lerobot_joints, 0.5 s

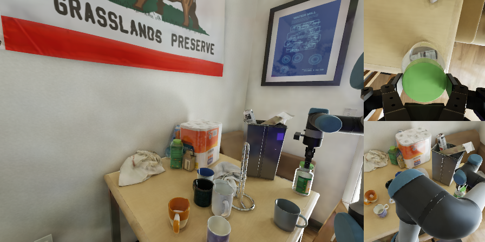R joints -244 -75 105 -120 -90 -74, 363 -432 172, 0 0 -100, 17 -98 0, 56. Camera 196 585 540, 76 -61 -20, -62 -78 4
{"j1.pos": -243.8, "j2.pos": -74.8, "j3.pos": 105.4, "j4.pos": -120.4, "j5.pos": -89.9, "j6.pos": -73.8, "grip.pos": 66}

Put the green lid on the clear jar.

{"j1.pos": -243.6, "j2.pos": -73.8, "j3.pos": 106.4, "j4.pos": -122.3, "j5.pos": -89.9, "j6.pos": -73.7, "grip.pos": 40}
